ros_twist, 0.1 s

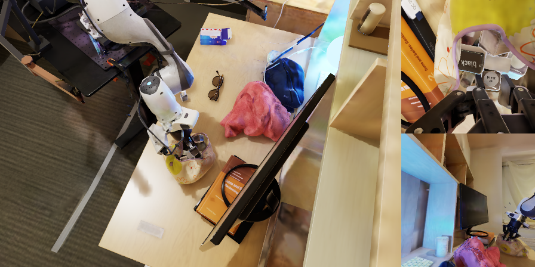R 746 -210 82, 46 6 -89, -84 36 -41, 27. Camera 1074 -530 1138, -31 33 -89, 74 67 -1

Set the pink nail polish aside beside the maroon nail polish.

twist: {linear: {x: 0.000, y: 0.000, z: 0.000}, angular: {x: 0.00, y: 0.00, z: 0.00}}
gripper: {position: 0.028}
